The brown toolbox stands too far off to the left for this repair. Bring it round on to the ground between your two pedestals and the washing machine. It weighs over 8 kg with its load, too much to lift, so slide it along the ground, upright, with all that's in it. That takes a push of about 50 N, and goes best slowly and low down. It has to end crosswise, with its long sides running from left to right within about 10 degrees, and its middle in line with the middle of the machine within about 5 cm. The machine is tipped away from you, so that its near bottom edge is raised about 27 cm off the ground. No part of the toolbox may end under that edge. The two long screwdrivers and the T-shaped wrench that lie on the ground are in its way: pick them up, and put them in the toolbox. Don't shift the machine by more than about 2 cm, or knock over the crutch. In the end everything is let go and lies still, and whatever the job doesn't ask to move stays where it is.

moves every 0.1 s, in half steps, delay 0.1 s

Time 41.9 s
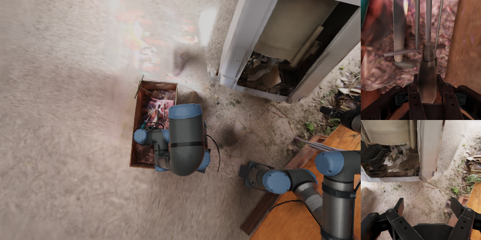C580 R669701296515588546596498472087 L459823258515598488598484493036

L477564433509502496490
L489540458506502500490
L495518482
L499504496
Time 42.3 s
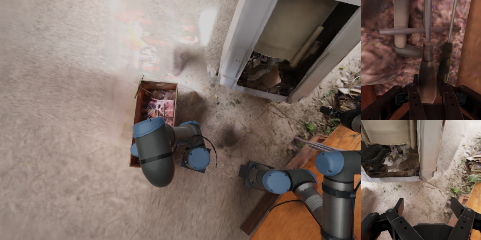C580 R669701296515588546596498472087 L455834247517598493598483490036

hold
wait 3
L500510500
L500520500
L500522500
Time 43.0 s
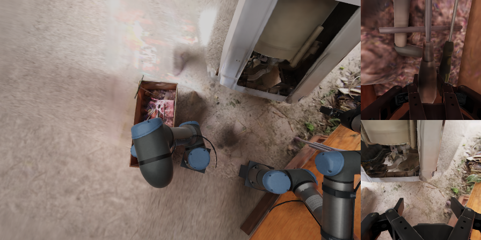C580 R669701296515588546596498472087 L455835247516598493598483490036

L500520500
L498518499
L500520500
L498514499
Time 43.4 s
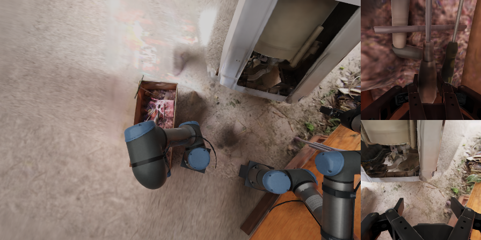C580 R669701296515588546596498472087 L455838247516598493598483490036

L498506499500500500518
L498498499500500500518
L498486501500500500518
L495474503500500500513
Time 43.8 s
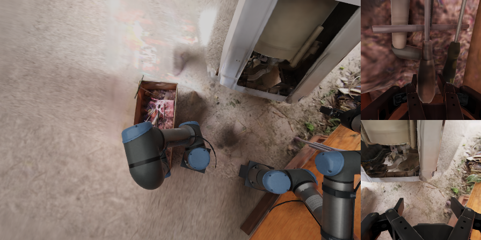C580 R669701296515588546596498472087 L455839247517598493598483490048

L493466502
L493466502
L496478501
L498490501
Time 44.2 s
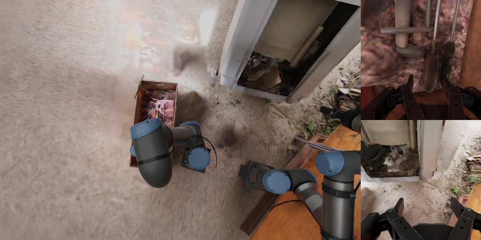C580 R669701296515588546596498472087 L454834247517598493598483490054

hold
hold
L496496499500496500500
L486482496501484504500
L475464493502466509500
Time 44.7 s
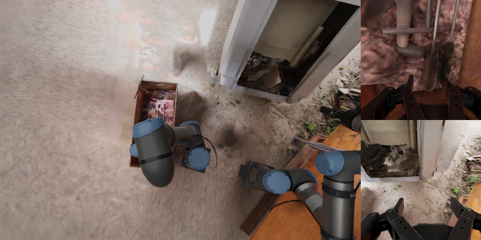C580 R669701296515588546596498472087 L454833247517598493598483492054

L465444490505448514500
L460430487506434516500
L459420484510426517500
L461414483510422517500
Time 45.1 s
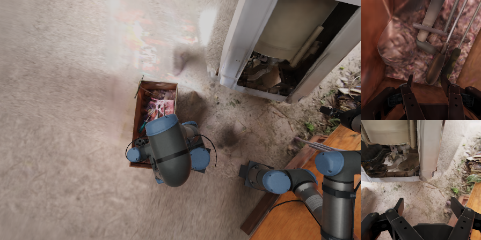C580 R669701296515588546596498472087 L449825246511599499598489518054

L465412482512424516500
L471416484510430515500
L477426485511438513500
L484442489508452510500
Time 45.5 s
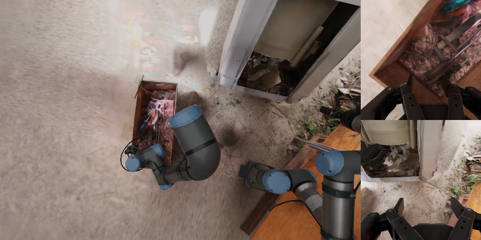C580 R669701296515588546596498472087 L442808243497600509576496564054

L489462493507470506500
L495482496503488503500
L498496499
hold
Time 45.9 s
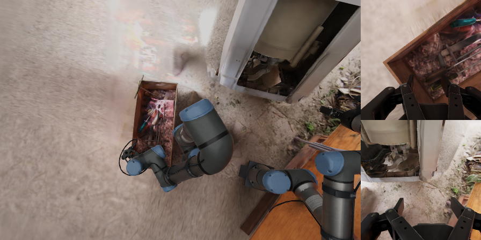C580 R669701296515588546596498472087 L440801242491599512564496577054

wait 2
L497502495498494499500
L485506486498482501500
L471510471497464503500
L456512457498450506500
